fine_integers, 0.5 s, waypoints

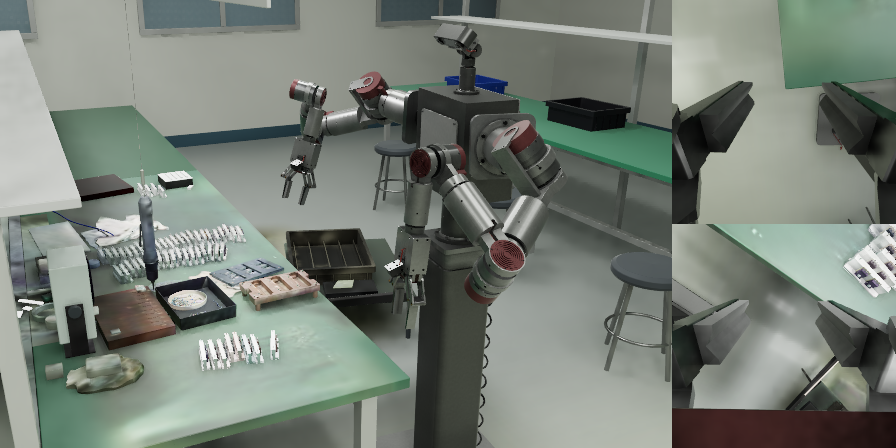R 322 -439 157, 29 2 -96, 57 -80 16, 56. L 333 448 157, 9 -1 -100, -2 -100 1, 56. Camera 930 1679 871, -32 -88 -34, -94 34 0
32168,-43882,15666,28853,9534,4336,5570,33269,44837,15673,31318,-242,1383,5555

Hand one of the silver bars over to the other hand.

38108,-26167,13970,29815,6523,6463,5570,42542,33699,10624,29162,-2144,9283,5555
